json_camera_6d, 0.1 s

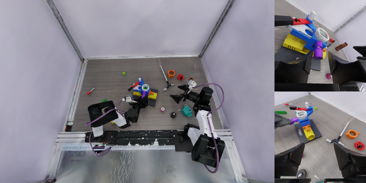R 264 -3 885, -75 -48 46, 65 -68 34, 88. L 43 39 928, 25 -86 45, 72 -15 -68, 48. Camera 956, -3 -49 -87
{"right": {"position": [0.264, -0.003, 0.885], "rotation": [-0.149, -0.549, -0.822, 0.650, -0.681, 0.337], "gripper": 0.088}, "left": {"position": [0.043, 0.039, 0.928], "rotation": [-0.650, -0.491, -0.579, 0.717, -0.147, -0.681], "gripper": 0.048}}

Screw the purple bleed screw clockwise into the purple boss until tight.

{"right": {"position": [0.264, -0.003, 0.885], "rotation": [-0.149, -0.549, -0.822, 0.650, -0.681, 0.337], "gripper": 0.089}, "left": {"position": [0.040, 0.041, 0.932], "rotation": [-0.709, -0.484, -0.513, 0.657, -0.188, -0.730], "gripper": 0.048}}
